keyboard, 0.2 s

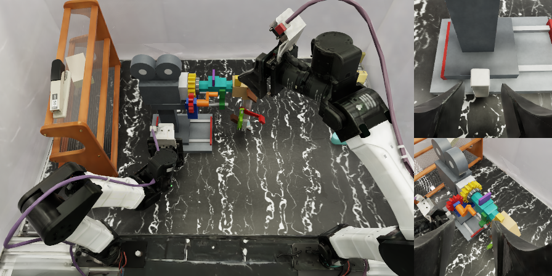R 77 504 480, -72 18 67, 68 0 73, 46. L -147 851 492, 2 28 96, 100 0 -2, 43. Camera 921, -3 85 52, 100 4 0

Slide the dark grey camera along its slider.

L> s1
